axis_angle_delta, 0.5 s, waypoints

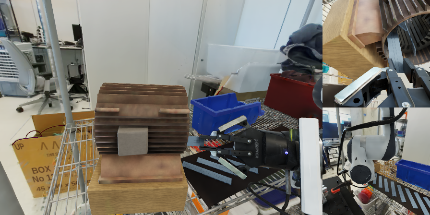R 528 228 143, 58 79 -22, 48 -12 87, 22. Camera 267 423 365, 87 -27 -42, -26 -96 7

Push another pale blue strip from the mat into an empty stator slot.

position: 0.7 2.6 0.7; rotation: -0.87 0.40 0.29 1.6; gripper: 0.0
